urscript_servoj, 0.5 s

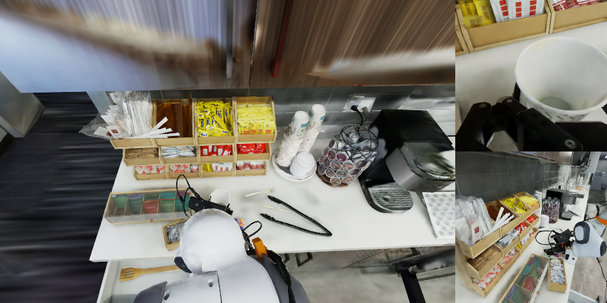R joints -6 12 15 -146 -142 139 -21, 546 28 77, 81 -25 -54, -29 -96 1, 81. Camera 160 -2 943, 61 0 -79, 1 -100 1
servoj([-0.1046, 0.2082, 0.2558, -2.5454, -2.4713, 2.4258, -0.3643])
rq_move(22)

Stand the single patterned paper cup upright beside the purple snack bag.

servoj([-0.0927, 0.2504, 0.2627, -2.5191, -2.4667, 2.3744, -0.3495])
rq_move(23)
